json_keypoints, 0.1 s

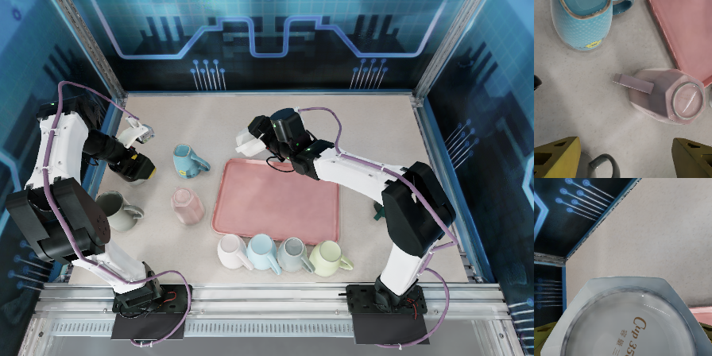R 419 14 172, 71 45 -54, -17 -64 -75, 76. L 301 330 180, 10 -41 -90, -58 -76 28, 60. Camera -115 0 850, 50 1 -87, 0 -100 -1
{"right": {"points": [333.3, -39.7, 236.6, 426.7, 44.8, 207.6, 410.7, -16.6, 135.7]}, "left": {"points": [288.5, 379.7, 288.8, 277.5, 299.7, 191.5, 324.1, 360.4, 169.0]}}

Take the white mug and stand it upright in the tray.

{"right": {"points": [311.1, -40.8, 263.4, 404.6, 41.8, 250.3, 396.9, 8.2, 186.1]}, "left": {"points": [279.0, 352.8, 304.6, 273.2, 257.0, 222.2, 311.3, 318.0, 187.3]}}
